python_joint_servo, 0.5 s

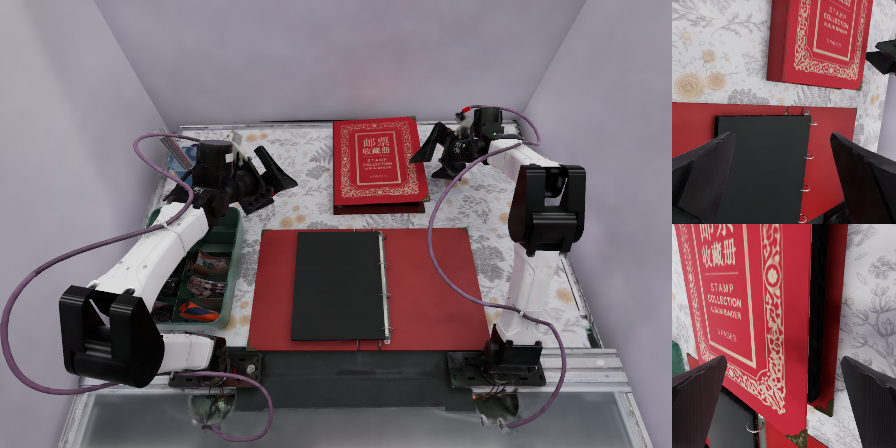R joints -2 126 94 -20 -36 24, 517 -209 86, 52 57 -64, -1 -74 -67, 91. L joints -11 78 58 -20 17 -41, 357 166 198, 68 -42 -60, 11 -75 65, 80. Camera -128 21 852, 52 2 -86, 0 -100 -2
right.servo_j([-0.032, 2.200, 1.639, -0.352, -0.627, 0.418])
right.gripper.move(0.091)
left.servo_j([-0.185, 1.358, 1.019, -0.342, 0.302, -0.718])
left.gripper.move(0.080)

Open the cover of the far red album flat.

right.gripper.move(0.093)
left.servo_j([-0.117, 1.541, 1.197, -0.107, 0.393, -0.837])
